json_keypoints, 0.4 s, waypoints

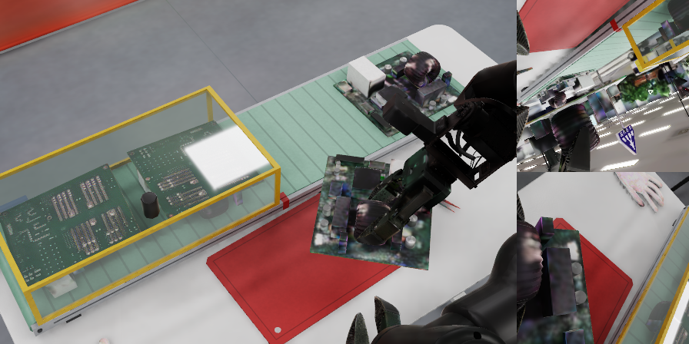R 351 26 179, 23 59 -77, 71 -64 -28, 70. L 246 76 123, 86 -50 -5, -18 -41 90, 48. Camera -175 512 1128, 57 -32 -76, -49 -87 0
{"right": {"points": [323.4, -44.8, 271.4, 319.1, 55.4, 191.6, 383.3, -2.5, 166.3]}, "left": {"points": [142.4, 136.0, 129.7, 240.1, 62.2, 153.8, 252.3, 90.0, 92.5]}}

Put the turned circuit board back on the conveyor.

{"right": {"points": [372.0, -57.5, 283.7, 397.0, 25.9, 197.5, 426.5, -11.3, 184.2]}, "left": {"points": [141.2, 143.4, 130.6, 239.2, 66.8, 148.4, 256.0, 111.1, 91.1]}}
